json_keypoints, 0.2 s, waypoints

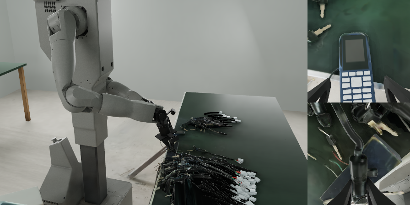R 567 -153 55, 28 17 -95, -67 -67 -32, 19. L 504 100 35, 63 21 -75, 31 -95 -1, 72. Camera 957 -1663 881, -29 89 -34, 95 31 0
{"right": {"points": [534.1, -172.5, 168.5, 580.7, -139.6, 61.2, 554.3, -165.7, 48.8]}, "left": {"points": [428.2, 74.7, 124.4, 518.0, 56.1, 34.4, 489.8, 143.9, 35.3]}}

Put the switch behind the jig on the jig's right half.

{"right": {"points": [532.9, -172.0, 161.7, 572.9, -145.3, 51.3, 559.4, -158.6, 45.0]}, "left": {"points": [429.7, 76.7, 115.4, 520.0, 57.0, 25.7, 491.2, 146.5, 26.2]}}
